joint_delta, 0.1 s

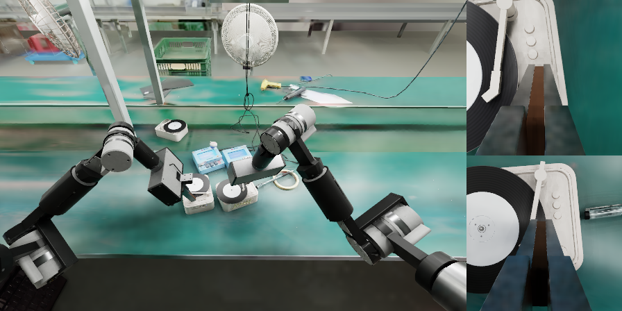R joints 153 -103 -123 -78 18 112 26, 603 -46 88, 41 13 -90, 30 -95 0, 0. L joints -129 -86 142 -108 -46 99 11, 555 130 65, 5 -43 -90, -99 -12 0, 0. Torso joints 489. Base. Head 0 43. Camera 130 0 637, 74 0 -68, 0 -100 0

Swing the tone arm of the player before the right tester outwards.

L476483496516489511492501
